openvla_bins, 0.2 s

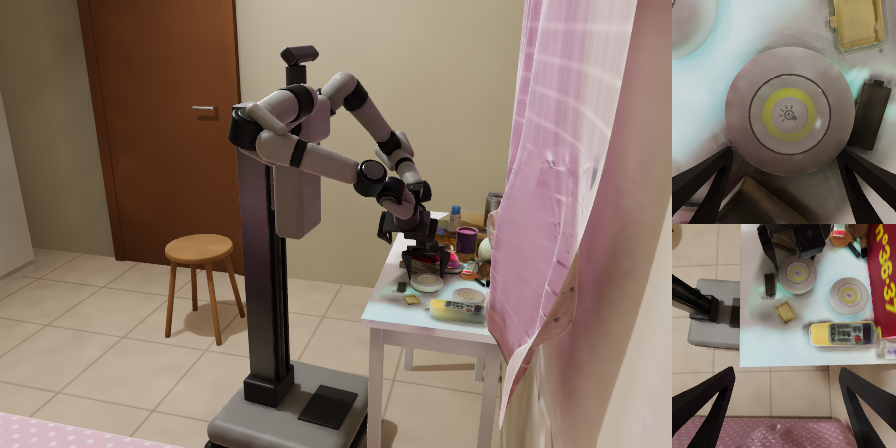R 179 44 1353, 16 58 79, 96 10 -27, 88. L 265 154 1638, 1 100 0, -100 1 -2, 89. Base. Camera 728, 0 -94 -34

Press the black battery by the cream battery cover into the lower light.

128 128 128 128 128 128 255 128 121 130 127 129 128 255 128 128 128
